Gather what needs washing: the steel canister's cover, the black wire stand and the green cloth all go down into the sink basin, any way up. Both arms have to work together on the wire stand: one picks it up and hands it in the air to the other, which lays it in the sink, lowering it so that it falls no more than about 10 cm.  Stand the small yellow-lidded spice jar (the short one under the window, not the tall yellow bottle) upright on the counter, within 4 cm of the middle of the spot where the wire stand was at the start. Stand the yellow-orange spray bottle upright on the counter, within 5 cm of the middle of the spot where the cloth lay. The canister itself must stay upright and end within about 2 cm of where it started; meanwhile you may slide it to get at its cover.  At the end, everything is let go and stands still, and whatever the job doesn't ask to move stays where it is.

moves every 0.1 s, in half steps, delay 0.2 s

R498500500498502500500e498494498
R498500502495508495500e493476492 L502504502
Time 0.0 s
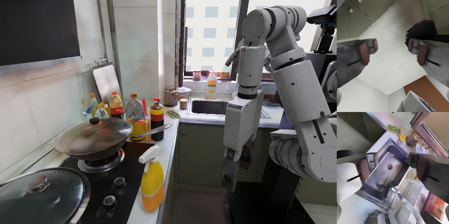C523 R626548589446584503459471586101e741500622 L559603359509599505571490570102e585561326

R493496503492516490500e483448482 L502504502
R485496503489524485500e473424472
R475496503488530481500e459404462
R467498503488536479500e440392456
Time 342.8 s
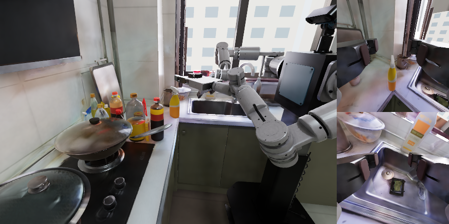C523 R582607604504553585596474512101e600512580 L526555536447500585585501553101e581566361

hold
hold
hold
hold
hold
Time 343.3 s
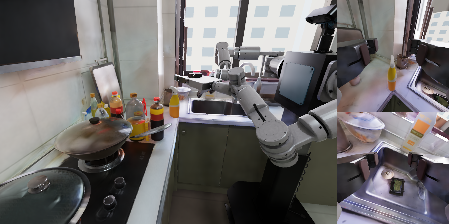C523 R582607604504553585596474512101e600512580 L526555536447500585585501553101e581566361

hold
hold
hold
hold
hold
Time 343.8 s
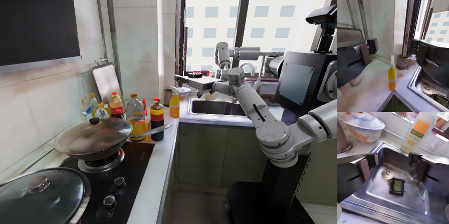C523 R582607604504553585596474512101e600512580 L526555536447500585585501553101e581566361

hold
hold
hold
hold
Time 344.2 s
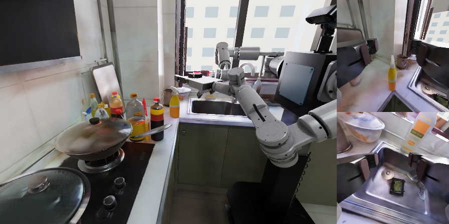C523 R582607604504553585596474512101e600512580 L526555536447500585585501553101e581566361

hold
hold
hold
hold
hold
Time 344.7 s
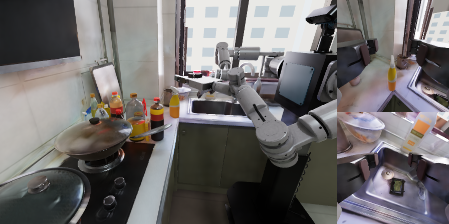C523 R582607604504553585596474512101e600512580 L526555536447500585585501553101e581566361

hold
hold
hold
hold
hold
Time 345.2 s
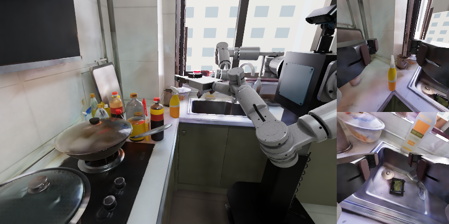C523 R582607604504553585596474512101e600512580 L526555536447500585585501553101e581566361

hold
hold
hold
hold
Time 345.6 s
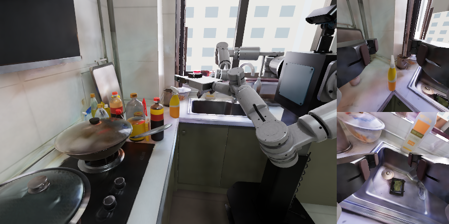C523 R582607604504553585596474512101e600512580 L526555536447500585585501553101e581566361

hold
hold
hold
hold
hold
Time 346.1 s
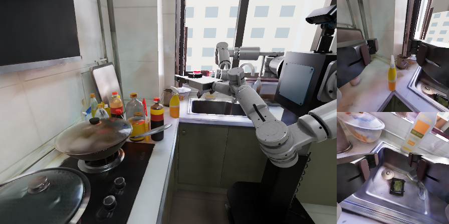C523 R582607604504553585596474512101e600512580 L526555536447500585585501553101e581566361

hold
hold
hold
hold
hold
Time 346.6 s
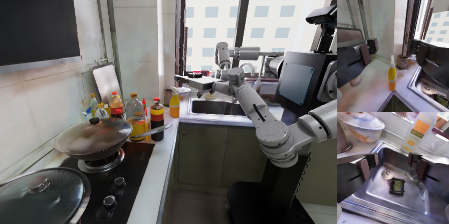C523 R582607604504553585596474512101e600512580 L526555536447500585585501553101e581566361

hold
hold
hold
hold
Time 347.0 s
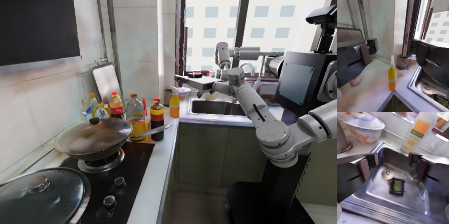C523 R582607604504553585596474512101e600512580 L526555536447500585585501553101e581566361

hold
hold
hold
hold
hold
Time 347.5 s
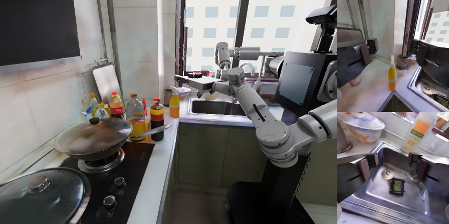C523 R582607604504553585596474512101e600512580 L526555536447500585585501553101e581566361

hold
hold
hold
hold
hold
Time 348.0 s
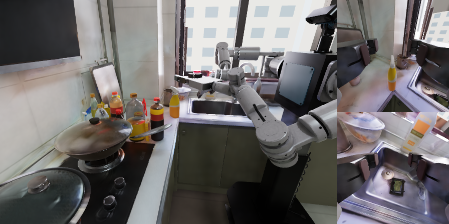C523 R582607604504553585596474512101e600512580 L526555536447500585585501553101e581566361

hold
hold
hold
hold
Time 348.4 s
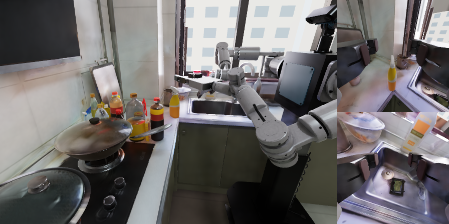C523 R582607604504553585596474512101e600512580 L526555536447500585585501553101e581566361

hold
hold
hold
hold
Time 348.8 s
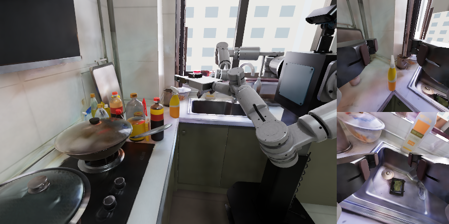C523 R582607604504553585596474512101e600512580 L526555536447500585585501553101e581566361

hold
hold
hold
hold
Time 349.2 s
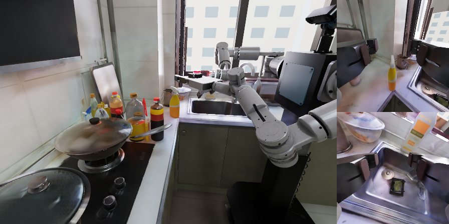C523 R582607604504553585596474512101e600512580 L526555536447500585585501553102e581566361

hold
hold
hold
hold
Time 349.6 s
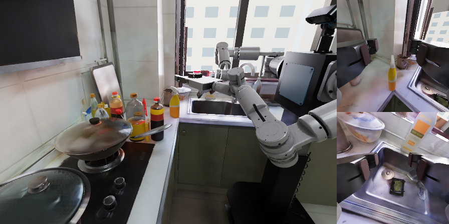C523 R582607604504553585596474512101e600512580 L526555536447500585585501553101e581566361

hold
hold
hold
hold
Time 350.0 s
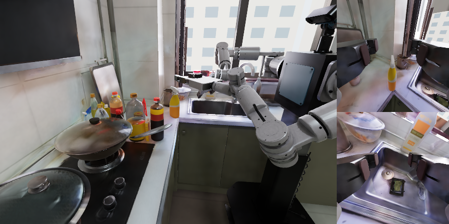C523 R582607604504553585596474512101e600512580 L526555536447500585585501553101e581566361

hold
hold
hold
hold
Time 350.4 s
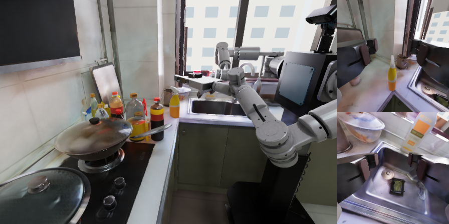C523 R582607604504553585596474512101e600512580 L526555536447500585585501553101e581566361

hold
hold
hold
hold
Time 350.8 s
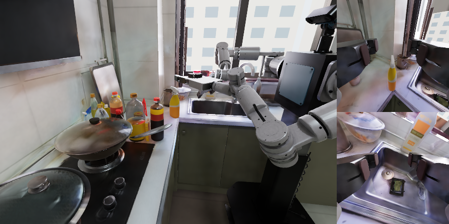C523 R582607604504553585596474512101e600512580 L526555536447500585585501553101e581566361

hold
hold
hold
hold
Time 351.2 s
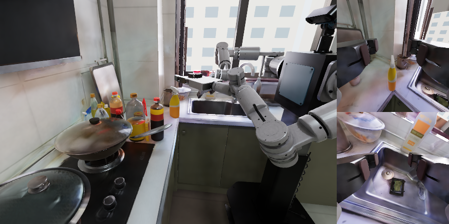C523 R582607604504553585596474512101e600512580 L526555536447500585585501553101e581566361

hold
hold
hold
hold
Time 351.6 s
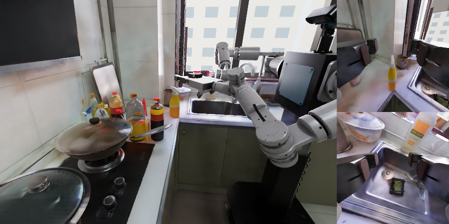C523 R582607604504553585596474512101e600512580 L526555536447500585585501553101e581566361

hold
hold
hold
hold
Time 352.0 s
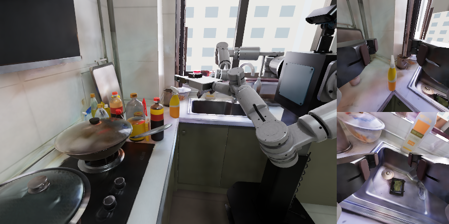C523 R582607604504553585596474512101e600512580 L526555536447500585585501553102e581566361

hold
hold
hold
hold
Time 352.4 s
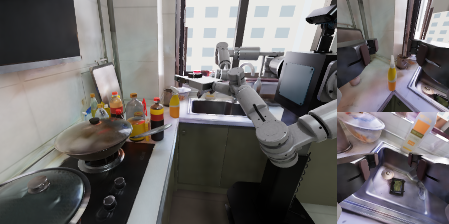C523 R582607604504553585596474512101e600512580 L526555536447500585585501553101e581566361

hold
hold
hold
hold
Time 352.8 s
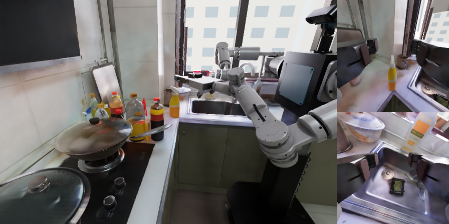C523 R582607604504553585596474512101e600512580 L526555536447500585585501553101e581566361

hold
hold
hold
hold
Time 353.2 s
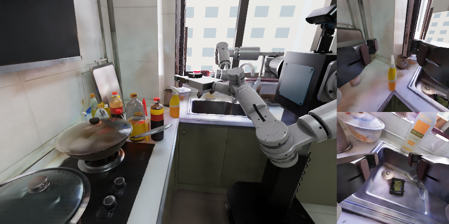C523 R582607604504553585596474512101e600512580 L526555536447500585585501553101e581566361

hold
hold
hold
hold
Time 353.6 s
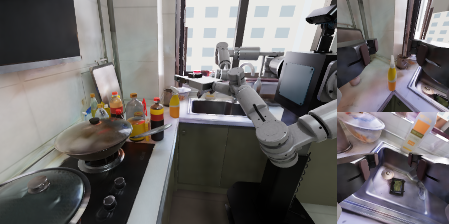C523 R582607604504553585596474512101e600512580 L526555536447500585585501553101e581566361

hold
hold
hold
hold
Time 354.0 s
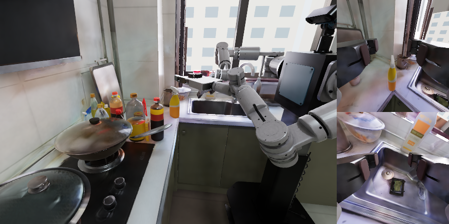C523 R582607604504553585596474512101e600512580 L526555536447500585585501553101e581566361

hold
hold
hold
hold
